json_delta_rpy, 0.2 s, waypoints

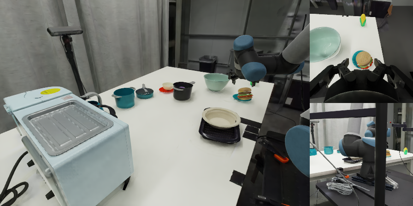R 347 -473 103, -9 -58 -81, -99 9 6, 85. Camera 290 499 435, 49 -74 -46, -84 -54 -3

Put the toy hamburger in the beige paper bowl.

{"arm": {"position": {"x": 11.4, "y": 3.1, "z": -5.8}, "rotation": {"roll": 5.9, "pitch": 12.4, "yaw": -11.7}}}
